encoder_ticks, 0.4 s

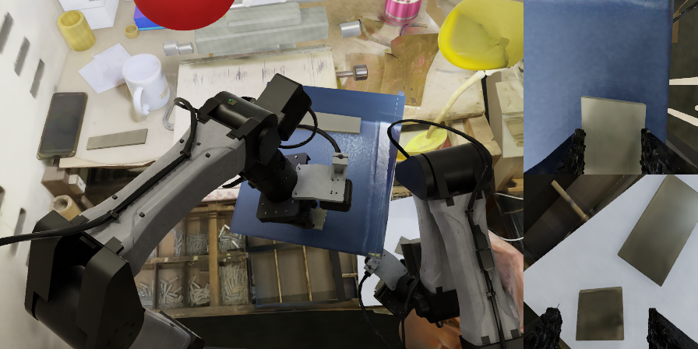R joints 16 154 21 69 -12 -35, 224 -137 -206, 36 30 -88, 79 -60 12, 53. L joints -30 84 71 -66 23 63, 214 32 149, -6 -41 -91, -99 11 1, 33. Camera -111 24 816, 51 11 -86, 7 -99 -8
2224,3795,2290,2830,1916,1645,53,1702,3006,2853,1294,2304,2770,33

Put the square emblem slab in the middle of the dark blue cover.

2219,3842,2310,2853,1908,1640,53,1702,3010,2828,1321,2305,2762,0
